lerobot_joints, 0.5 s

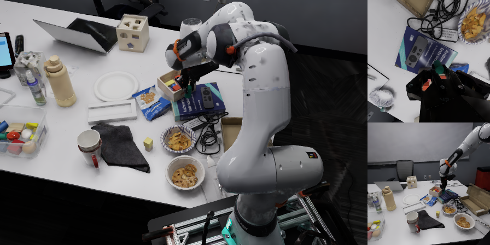R joints -12 45 12 -97 -13 140 -15, 672 -15 126, 0 0 -100, -35 94 0, 31. Camera -365 333 1159, 62 -20 -76, -29 -96 1
{"j1.pos": -12.2, "j2.pos": 44.6, "j3.pos": 12.3, "j4.pos": -96.6, "j5.pos": -12.7, "j6.pos": 140.3, "j7.pos": -15.4, "grip.pos": 35}

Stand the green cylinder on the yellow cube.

{"j1.pos": -7.9, "j2.pos": 36.1, "j3.pos": 13.5, "j4.pos": -109.9, "j5.pos": -13.0, "j6.pos": 145.0, "j7.pos": -8.5, "grip.pos": 0}
